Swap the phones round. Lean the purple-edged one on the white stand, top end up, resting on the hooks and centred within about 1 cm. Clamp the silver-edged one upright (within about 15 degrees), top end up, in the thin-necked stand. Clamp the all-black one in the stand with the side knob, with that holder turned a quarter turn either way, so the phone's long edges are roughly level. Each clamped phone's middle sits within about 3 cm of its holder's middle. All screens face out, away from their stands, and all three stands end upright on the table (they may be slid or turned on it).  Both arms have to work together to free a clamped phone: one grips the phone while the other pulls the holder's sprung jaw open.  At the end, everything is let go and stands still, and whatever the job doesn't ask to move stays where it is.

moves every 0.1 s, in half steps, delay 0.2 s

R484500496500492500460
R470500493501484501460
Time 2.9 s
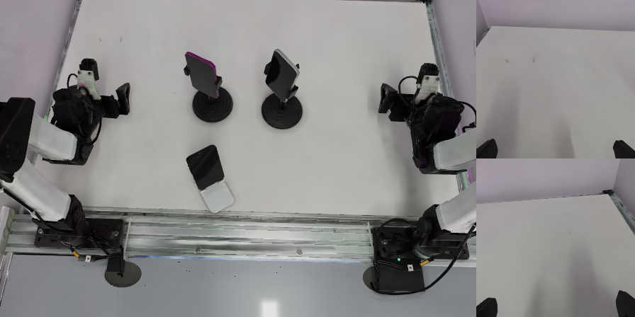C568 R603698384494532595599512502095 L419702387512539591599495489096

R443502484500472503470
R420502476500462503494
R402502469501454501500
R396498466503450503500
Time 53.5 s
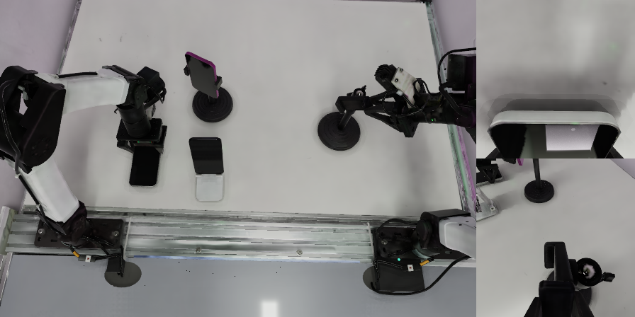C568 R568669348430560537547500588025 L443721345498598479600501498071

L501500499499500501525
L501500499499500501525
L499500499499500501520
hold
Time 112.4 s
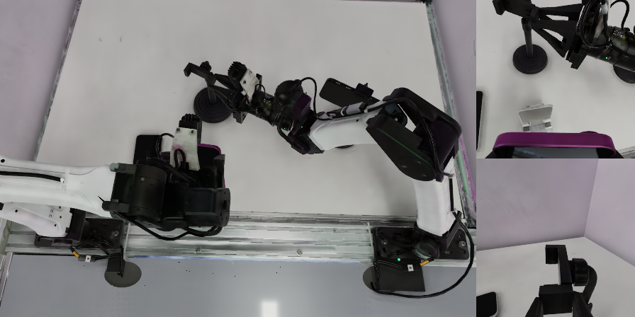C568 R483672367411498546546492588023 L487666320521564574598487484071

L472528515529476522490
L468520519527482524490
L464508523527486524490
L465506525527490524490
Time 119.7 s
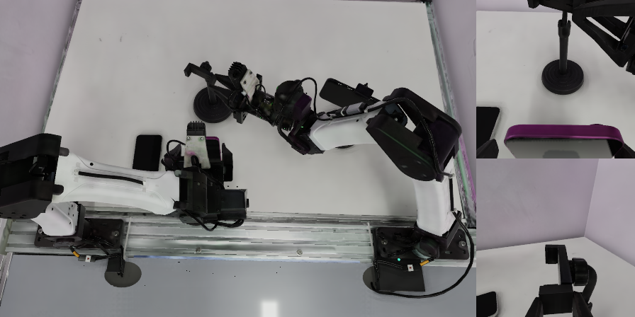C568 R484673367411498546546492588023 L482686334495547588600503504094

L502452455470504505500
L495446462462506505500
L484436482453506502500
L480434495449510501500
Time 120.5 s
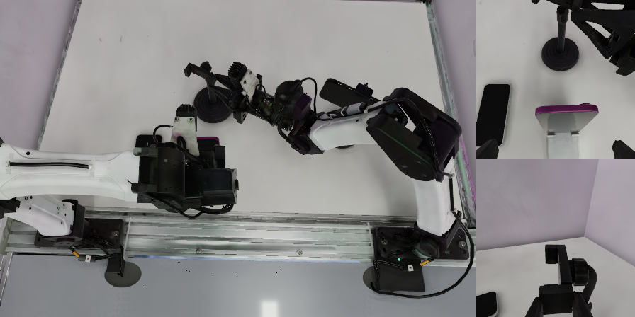C568 R484673367411498546546492588023 L480671328501572569600500498094

L464510551445512502500
L464518551445512499500
L481514529459514496500
L483518526460512495500
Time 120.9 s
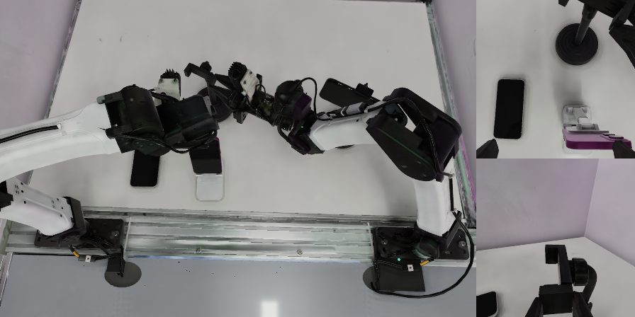C568 R484673367411498546546492588023 L471670339498588548600502501094

L479528524459512494500
L488524519467508493500
L479536524463506495500
L482548516459510496500
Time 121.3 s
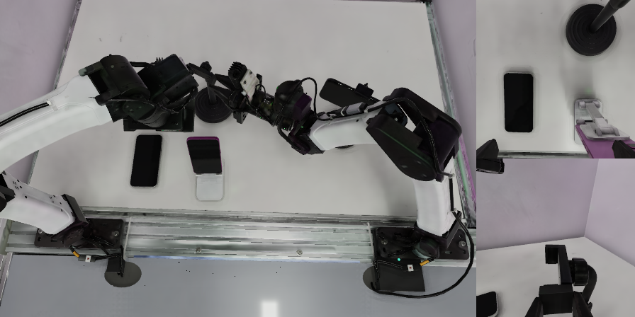C568 R484673367411498546546492588023 L464673345499595531600501500094

L472564515450510496500
L461572518448508497500
L462576513446512495500
L462580508448516494500
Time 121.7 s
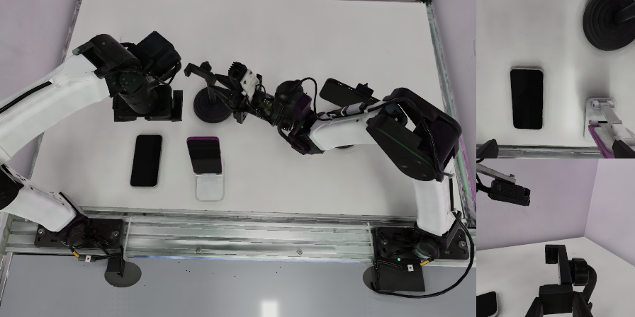C568 R484673367411498546546492588023 L457679349500599513600500501094

L479562499459514494500
L479562502465512493500
L479564505467510491500
L479560505470506493500
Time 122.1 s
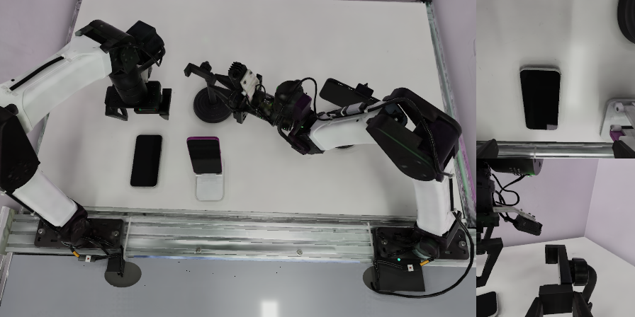C568 R484673367411498546546492588024 L449689353500600494600500499094

L476568505473502493500
L487564499479502493500
L494562500483502492500
L500550503487500493500
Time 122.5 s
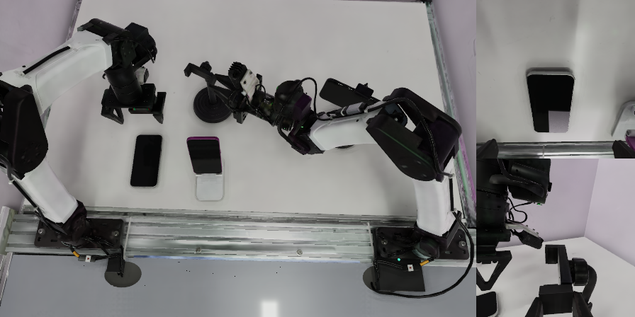C568 R484673367411498546546492588024 L444696354501598482600499498094

L503544500489500495500
L506540494490500496500
L506540491490500496500
L504538490490500496500
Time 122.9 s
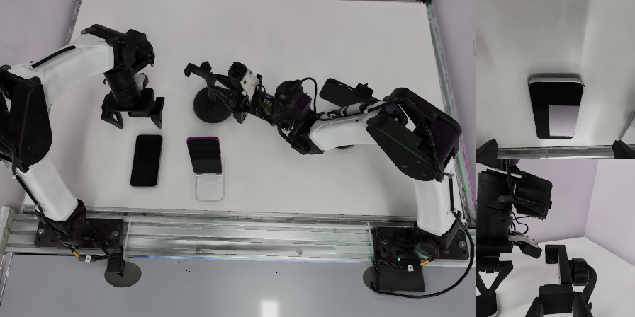C568 R484673367411498546546492588024 L443702354501597477600498498094

L506536491490500496500
L506534491490500496500
L505534489490498496500
L504532487490498496500
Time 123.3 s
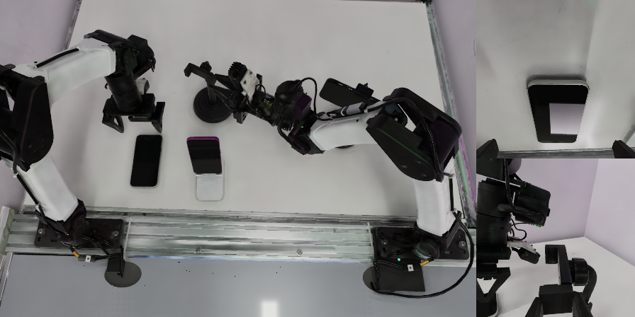C568 R484673367411498546546492588024 L442705352501597476600498497094

L506526491491498497500
L507520496493498496500
L508516497493498496500
L508516497493498496500
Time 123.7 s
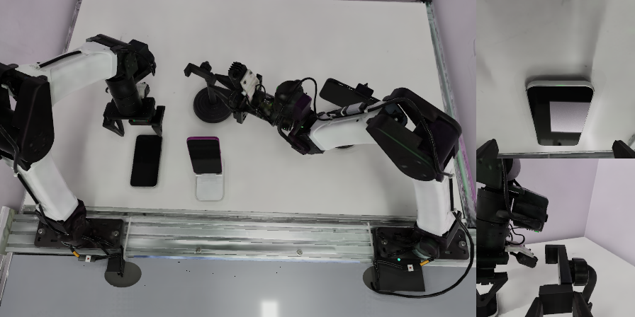C568 R484673367411498546546492588024 L442707351501597474600498497094

L507516496491498497500
L506514497494498497500
L504508499
hold
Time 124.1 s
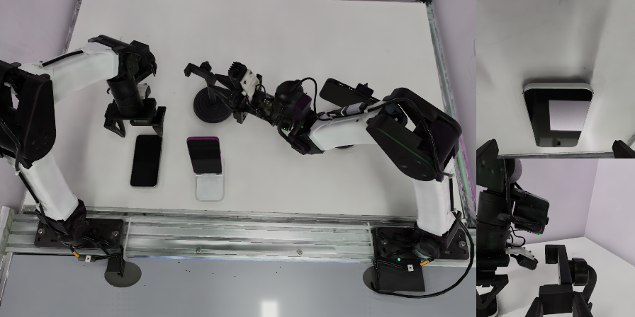C568 R484673367411498546546492588024 L442709351502596472600498497094

hold
hold
hold
hold
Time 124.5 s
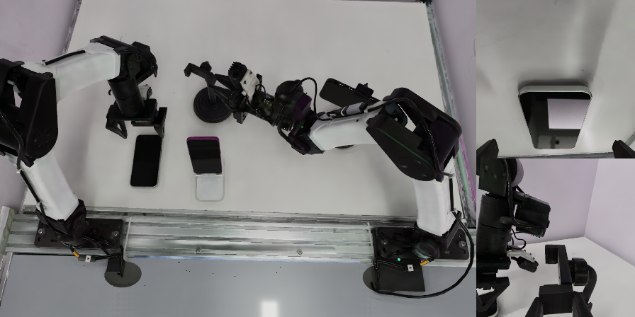C568 R484673367411498546546492588023 L443709351503596472600496498094

L501506501
L503512506503500500500
L504524501
L506536497
L506542491
L507542490
L508534494
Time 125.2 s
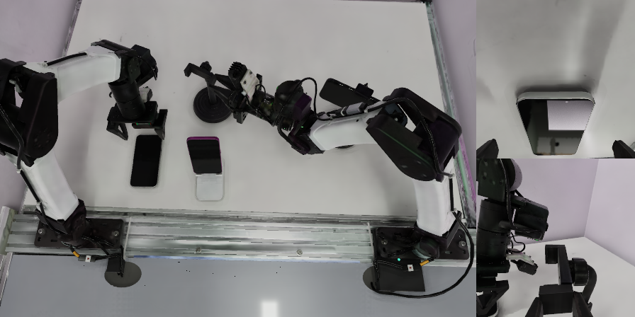C568 R484673367411498546546492588023 L443712350503596472600496498094

L507526496501500501500
L508522497
L507520493499500501500
L507520490
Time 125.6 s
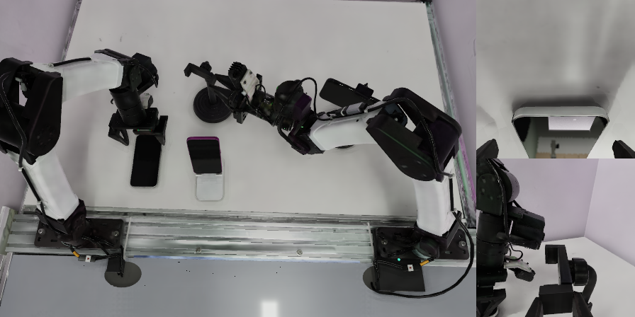C568 R484673367411498546546492588023 L442717349503596472600496497094

L505518489497500503500
L505516489
L506512491
L506508494
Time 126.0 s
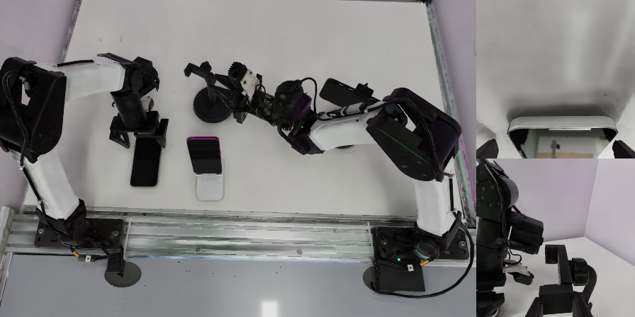C568 R484673367411498546546492588024 L442720348503596471600496497094

L507506496
L507506496
L507506496
L507506496
L507506496
L507506496
L507506496
L506506497
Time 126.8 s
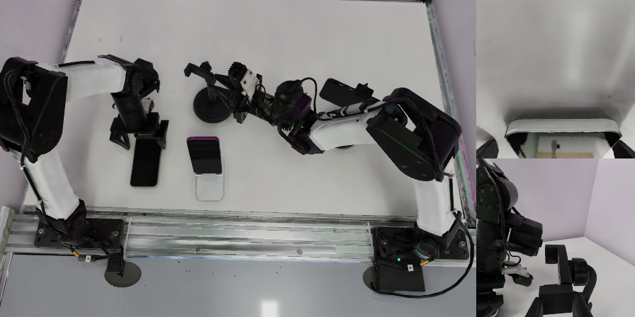C568 R484673367411498546546492588024 L442720347503596471600497497094

L503506497
L503504497
L501504499
L501504499
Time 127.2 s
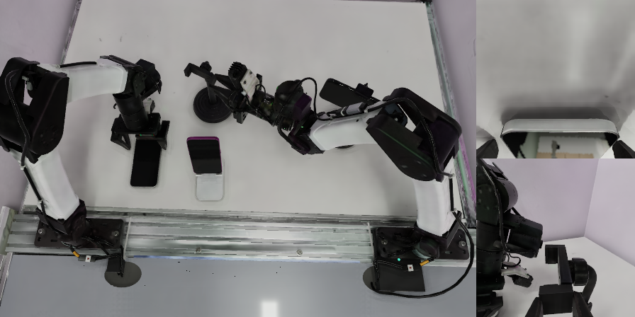C568 R484673367411498546546492588024 L443720347502596471600497497094

L501504499
L501504499
L501504499
L501504499
L501504499
L501504499
L501504499
L501504499497500500466
L501504499497500500466
L504502499499500499477
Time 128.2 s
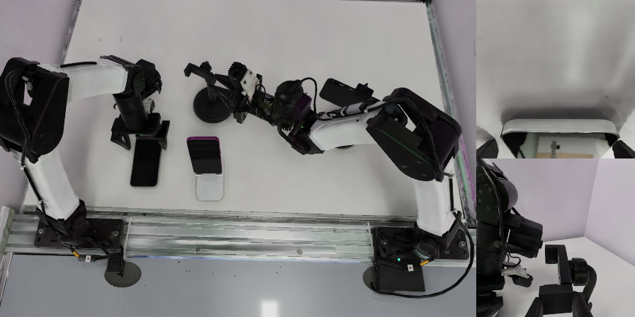C568 R484673367411498546546492588024 L442720347501596471600498498089

L504498501500500497490
L504498501500500497490
L504498501500500497490
L504498501
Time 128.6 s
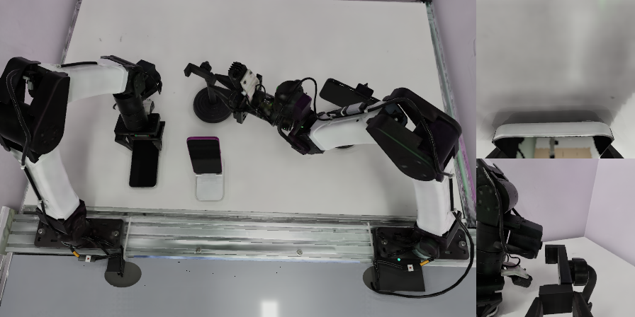C568 R484673367411498546546492588024 L442721347501596471600499498071

L504498501
L504498499497500497490
L503496494
L500490492494500500490
L498482487493500502490
L501468493496502499490
L503452497
L507436507507506493490
L510422521517510491490
L516416527531516485490
L520408531539520482490
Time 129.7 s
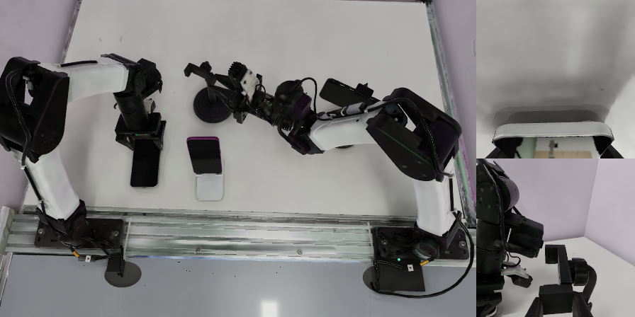C568 R484673367411498546546492588024 L443719347503595470600497498071

L525410532546524478490
L524422529548526477490
L524432527549526478490
L527436526549526478490
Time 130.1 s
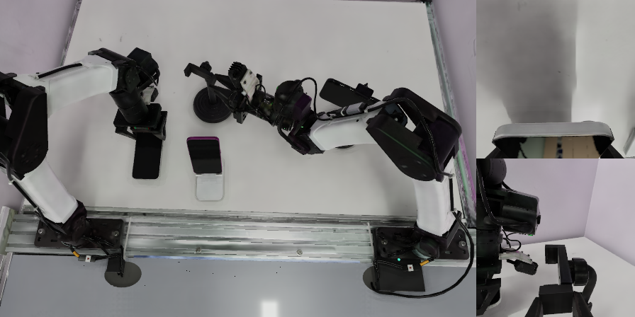C568 R484673367411498546546492588024 L447709350510598485599489489071

L530432532553526477490
L534428536556526474490
L535424542558526472490
L536422543560526472490
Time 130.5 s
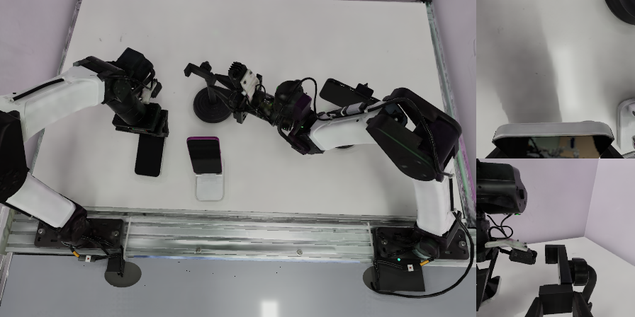C568 R484673367411498546546492588024 L451703350519598501596482476071

L536418543560526472490
L536416543563526472490
L535408545563524472490
L535404545566524472490
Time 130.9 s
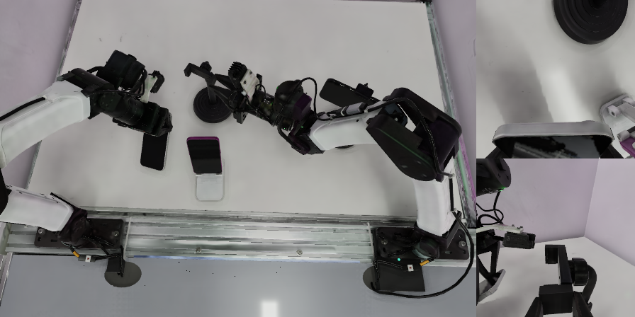C568 R484673367411498546546492588024 L455697352531593518590477462071

L532398545567522474490
L532394542569522472490
L532388542572522472490
L533384541573522473490
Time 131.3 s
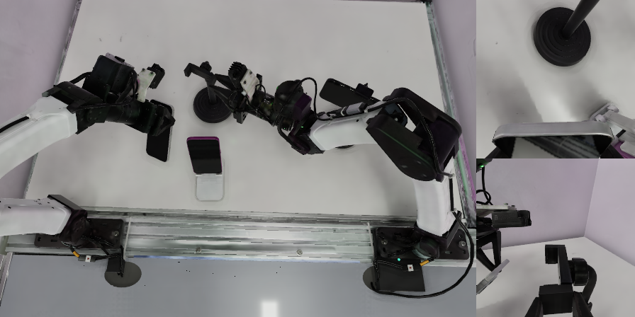C568 R484673367411498546546492588024 L458690354543584533583477449071

L536378538575522472490
L539374535576520471490
L546372530577522469490
L550368526577522469490
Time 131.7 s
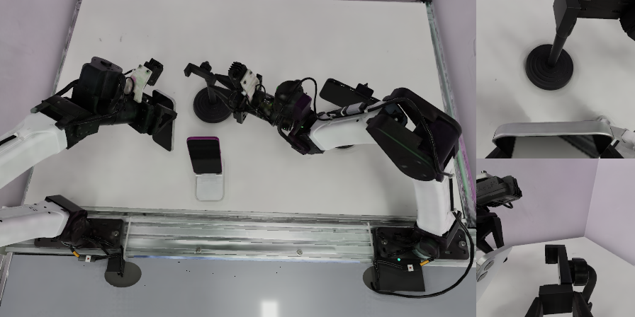C568 R484673367411498546546492588024 L461682356555571545575482437071

L558368518576524468490
L567366509574524466490
L564378503567524468490
L555388503559520471490
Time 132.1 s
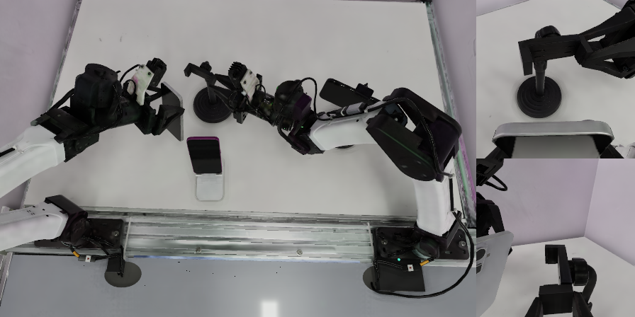C568 R484673367411498546546492588024 L468675356566554551566490426071

L543396508551516474490
L533408512544510478490
L527424515538508481490
L523432517532508484490
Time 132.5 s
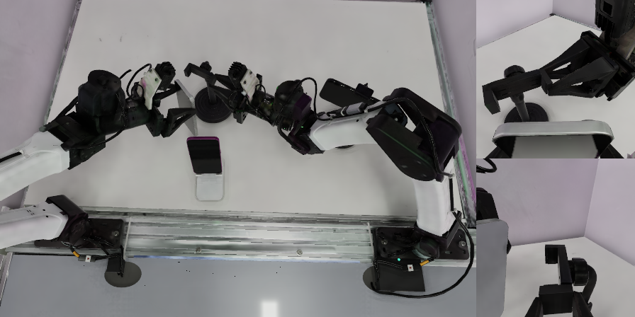C568 R484673367411498546546492588024 L476670354577541550556496417071

L520438517531506485490
L517436517530506487490
L513432521531502485490
L510430527528500485490
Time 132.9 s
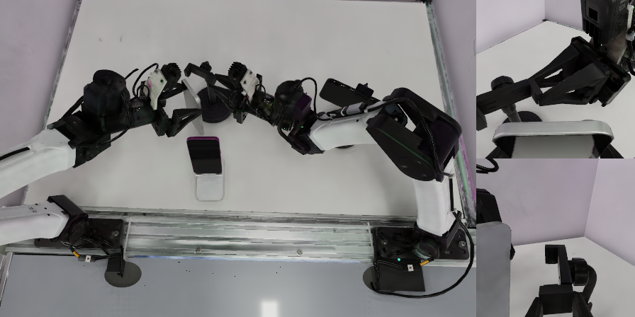C568 R484673367411498546546492588024 L479670353580538547552497415071

L507428527528498485490
L505426524528498485490
L505420521529498484490
L505418521529498484490
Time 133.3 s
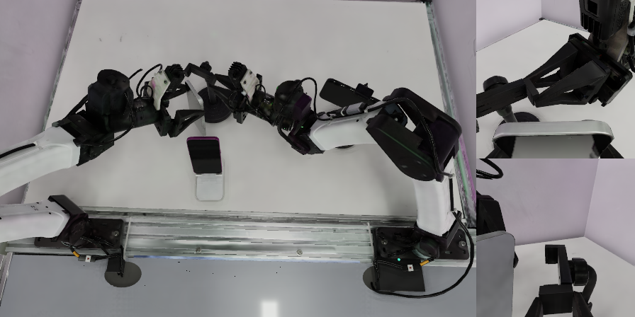C568 R484673367411498546546492588024 L480672354580539545550497414071

L505420521529498484490
L503422523530498487490
L502424521528498485490
L502432518524496487490
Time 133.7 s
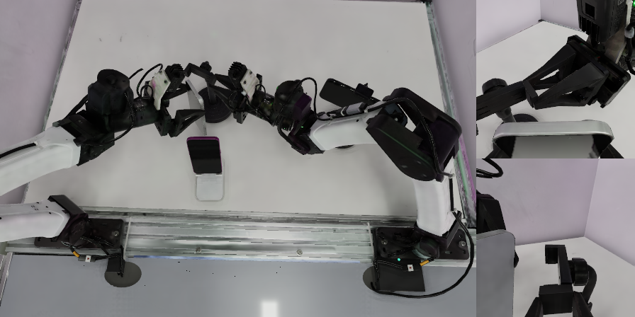C568 R484673367411498546546492588024 L480671354581537545549498413071

L499442516520496488490
L499460510513496493490
L499482507506496497490
L497502506
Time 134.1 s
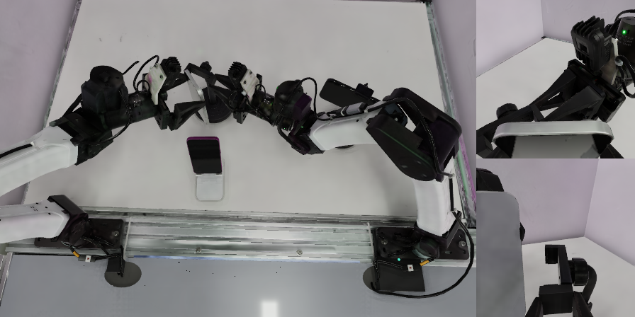C568 R484673367411498546546492588024 L481663356583528548549504413071

L496512504
L497514503496498504490
L497514503
L499512501
L499512501
L500512500
L500512500
L501510499
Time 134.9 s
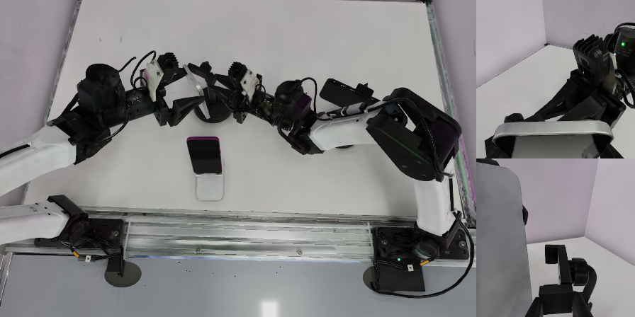C568 R484673367411498546546492588024 L481660356583525550550506414071

L500506500
hold
hold
hold
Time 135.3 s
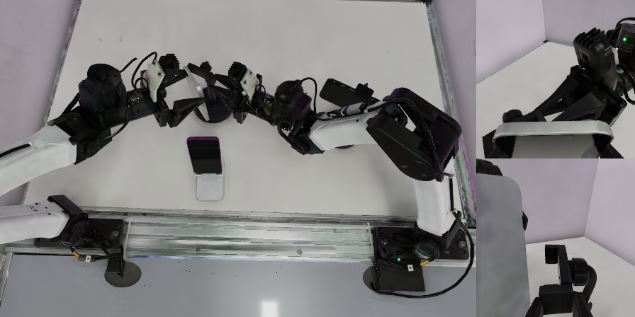C568 R484673367411498546546492588024 L481662356583527549550505414071

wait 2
L499504513503500497490
L496506524508500494490
L502504533508500494490
L512494528508504494490
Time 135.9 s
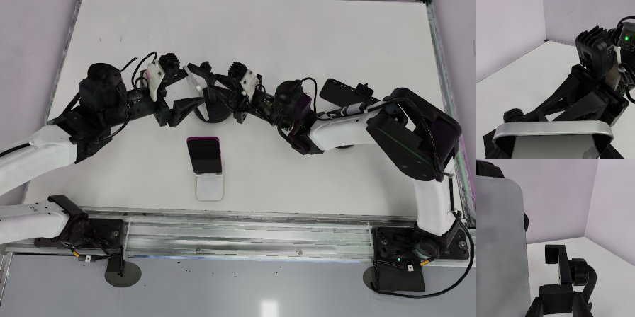C568 R484673367411498546546492588024 L480663357582528550551505414071

L520486520508506494490
L521476518508508494490
L517472511510508493490
L511476505510506493490
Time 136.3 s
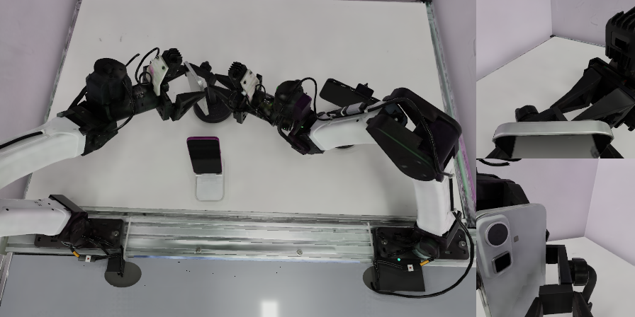C568 R484673367411498546546492588024 L481666363580529552553505415071

L507480498507506493490
L503482497506506494490
L500484500506504494490
L496482501506502494490
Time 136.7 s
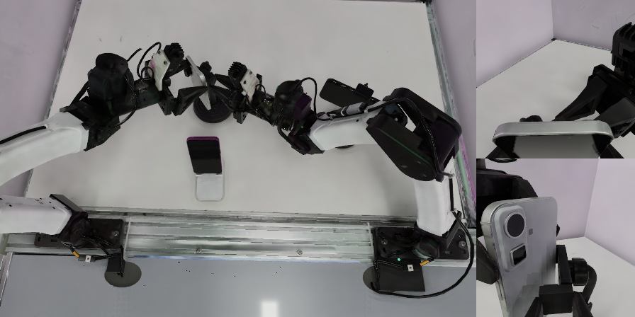C568 R484673367411498546546492588024 L481665365580528552553506415071

L493484504506500494490
L490484507506498494490
L486484512506496494490
L487484510506496494490
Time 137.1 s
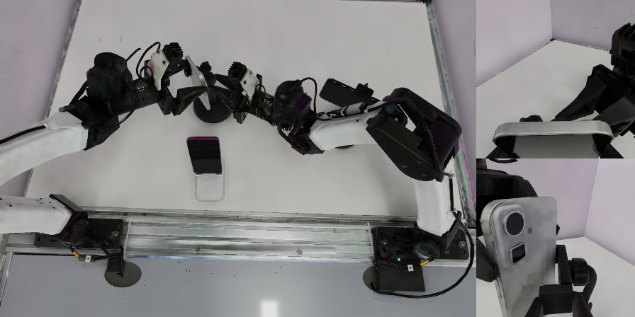C568 R484673367411498546546492588024 L481664365581528551552505415071

L489484509507496496490
L490484510507496496490
L490484510507494496490
L489484511507494496490
